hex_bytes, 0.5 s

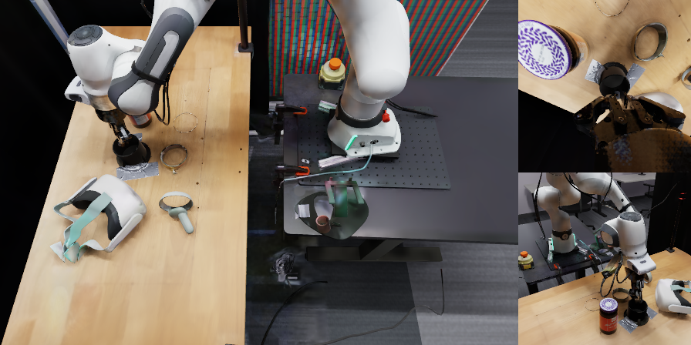R -398 808 514, -13 99 -11, 59 -1 -81, 19. Camera 904, -1 89 45, 100 1 0

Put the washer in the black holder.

7FF7F9948800800800FFF
